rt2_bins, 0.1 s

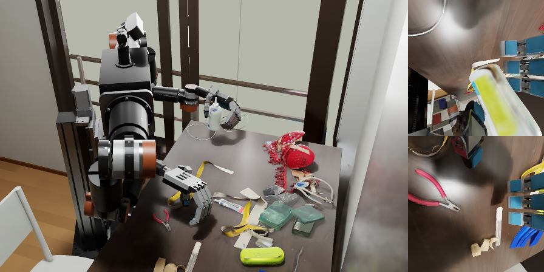R 204 -295 61, -21 -23 -95, -33 93 -15, 69, tips -99 -56 142, -118 -139 144, -91 -156 141, -65 -173 138. L 374 182 164, -56 -60 -57, 83 -46 -33, 47, tips -101 58 140, -107 128 140, -77 139 137, -41 137 124. Camera 68 -1616 1316, 12 82 -56, 99 -14 0

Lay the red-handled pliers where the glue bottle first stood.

0 124 133 127 128 128 140 126 128 128 128 128 128 128 128 128 128 128 128 128 128 128 128 128 128 128 176 128 128 128 128 128 128 128 128 128 128 128 128
